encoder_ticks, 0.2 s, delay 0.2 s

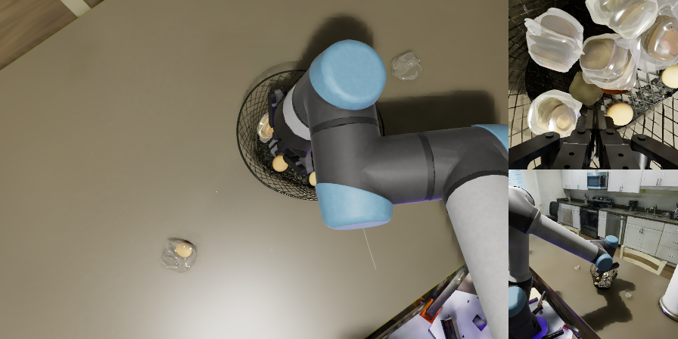R joints -208 -78 113 -120 -77 74, 520 -64 36, 4 24 -97, -97 23 2, 1. Camera 412 60 1004, 10 -7 -99, -57 -82 0
-323,1160,3335,679,1177,2892,1

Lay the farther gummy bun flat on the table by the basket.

-274,1128,3346,665,1067,2723,0
